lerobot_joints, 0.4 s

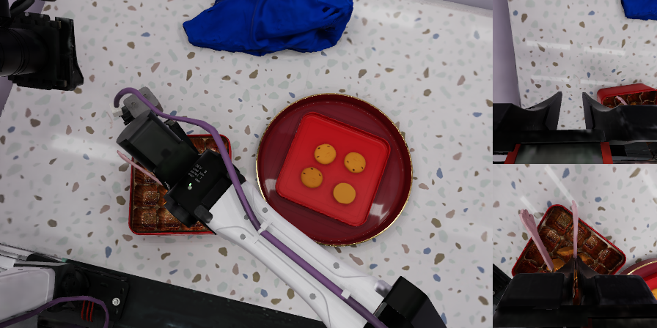R joints 62 126 108 -37 7 10, 259 166 87, 36 44 -82, 77 -64 -1, 5. L joints 10 87 77 -50 2 4, 346 363 168, 49 4 -87, 10 -100 1, 39. Camera 145 19 735, 21 4 -98, 22 -97 1
{"right_j1.pos": 62.3, "right_j2.pos": 126.4, "right_j3.pos": 107.7, "right_j4.pos": -36.8, "right_j5.pos": 6.9, "right_j6.pos": 9.9, "right_grip.pos": 6, "left_j1.pos": 10.0, "left_j2.pos": 87.0, "left_j3.pos": 77.1, "left_j4.pos": -50.3, "left_j5.pos": 2.2, "left_j6.pos": 4.0, "left_grip.pos": 43}

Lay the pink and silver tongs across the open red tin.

{"right_j1.pos": 62.2, "right_j2.pos": 127.5, "right_j3.pos": 107.5, "right_j4.pos": -36.5, "right_j5.pos": 6.6, "right_j6.pos": 10.0, "right_grip.pos": 0, "left_j1.pos": 10.0, "left_j2.pos": 87.0, "left_j3.pos": 77.1, "left_j4.pos": -50.3, "left_j5.pos": 2.2, "left_j6.pos": 4.0, "left_grip.pos": 44}
